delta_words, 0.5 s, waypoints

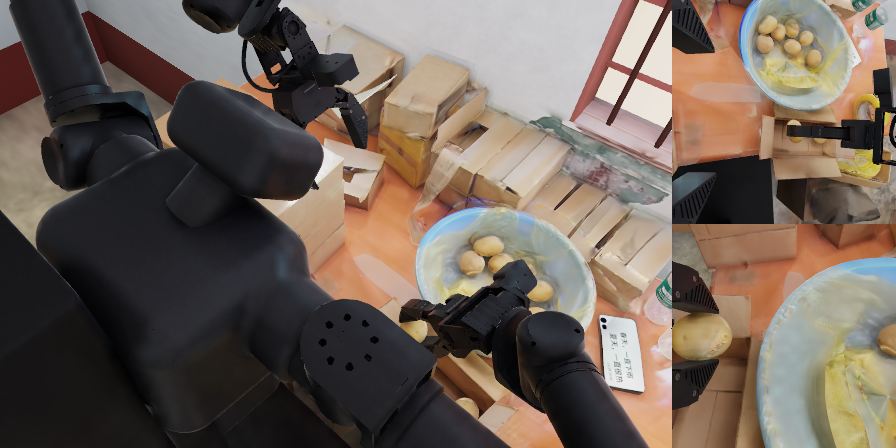R 140 882 455, -33 86 40, 57 52 -64, 46. L 9 665 621, 39 88 -27, -69 8 -72, 108. Camera 1011, 0 79 62, 100 0 0

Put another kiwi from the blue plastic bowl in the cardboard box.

R right 1 down 80 near 2 cw 1 tipleft 1 close 7 L right 0 tipaway 0
